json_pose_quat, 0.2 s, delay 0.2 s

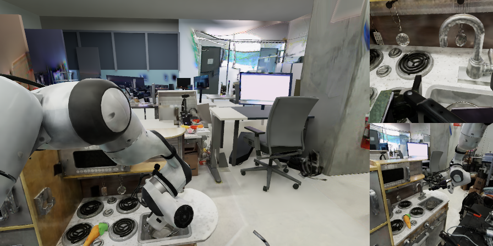R 707 -171 180, 85 32 -42, 30 -95 -11, 84. Camera -30 -242 744, 96 -8 -28, -9 -100 0
{"arm": {"position": [0.707, -0.171, 0.180], "rotation": [0.129, -0.836, -0.101, -0.524], "gripper": 0.084}}

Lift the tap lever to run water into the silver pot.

{"arm": {"position": [0.706, -0.209, 0.150], "rotation": [0.113, -0.845, -0.029, -0.521]}}
